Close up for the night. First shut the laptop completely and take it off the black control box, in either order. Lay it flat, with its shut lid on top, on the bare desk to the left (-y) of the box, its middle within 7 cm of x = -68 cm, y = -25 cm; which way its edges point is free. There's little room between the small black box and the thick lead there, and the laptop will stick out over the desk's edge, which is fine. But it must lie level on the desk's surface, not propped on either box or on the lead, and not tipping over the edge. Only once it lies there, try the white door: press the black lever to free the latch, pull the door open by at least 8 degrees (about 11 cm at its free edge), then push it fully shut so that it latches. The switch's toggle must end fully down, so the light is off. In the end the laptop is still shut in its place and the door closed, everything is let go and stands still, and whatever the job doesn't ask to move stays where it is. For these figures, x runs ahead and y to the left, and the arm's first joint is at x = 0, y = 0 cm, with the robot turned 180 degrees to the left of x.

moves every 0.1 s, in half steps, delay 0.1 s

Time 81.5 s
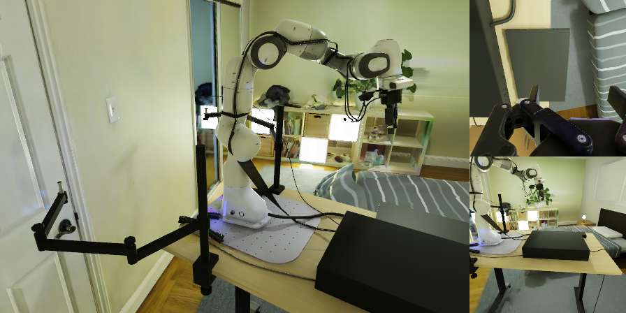C522 R655590535519597488553500585084e523516529

R395406493494500505500
R395400493493500504500
R405410486493500504500
R407414485491502505500
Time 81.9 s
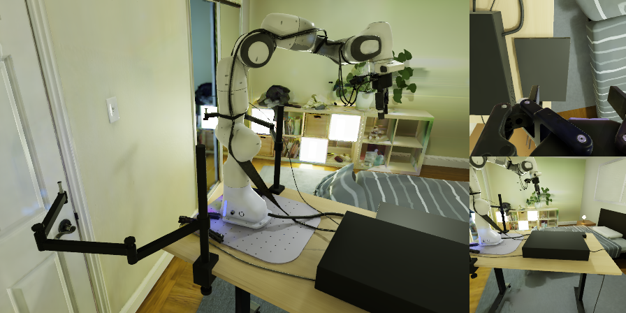C522 R645577538518598488553501585084e515514526

R426434482491502505500
R442456478491502505500
R455476474491500505500
R462486470491500505500
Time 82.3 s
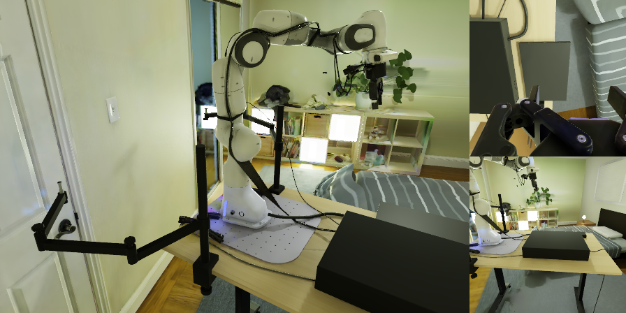C522 R640570540518598488553500585084e511514524

R463488472491500505500
R463488472491500505500
R468486476495500503500
R475488486
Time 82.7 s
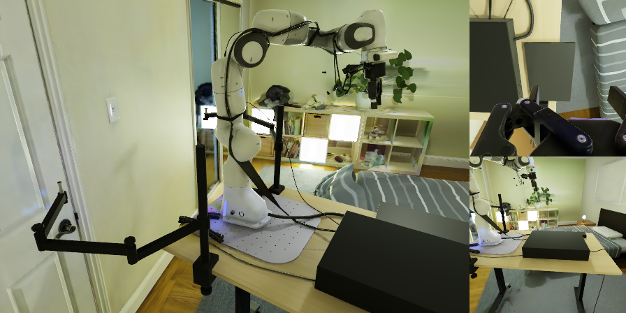C522 R638569537516598485553504584084e510513524

R483494493
R490502498
R496508502
R499508503
